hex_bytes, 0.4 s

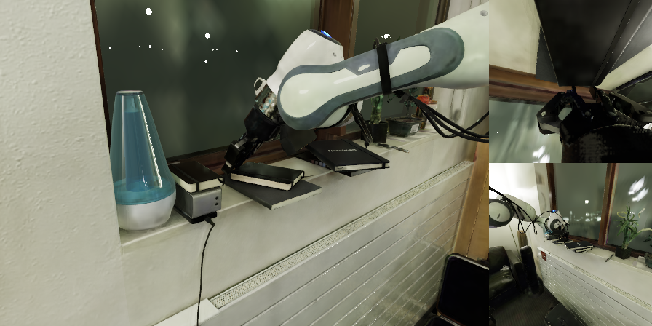R -28 247 725, -50 82 27, -48 0 -88, 40. Camera 278, 0 31 95, 100 0 0

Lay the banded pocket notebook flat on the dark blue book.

9417FE7238047F98018C0
